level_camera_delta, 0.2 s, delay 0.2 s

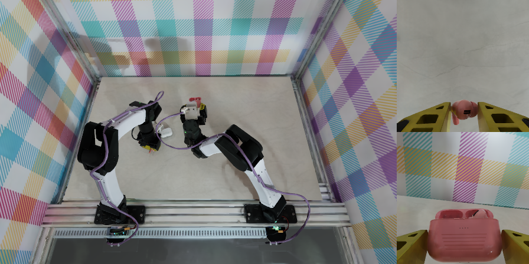R -29 810 607, 7 0 100, 98 -17 -7, 60. L -223 898 434, 0 98 -17, 97 -5 -26, 22. Camera 942, -1 87 50, 100 1 0

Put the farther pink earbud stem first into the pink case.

R470500489504494503459 L490400567531472502497
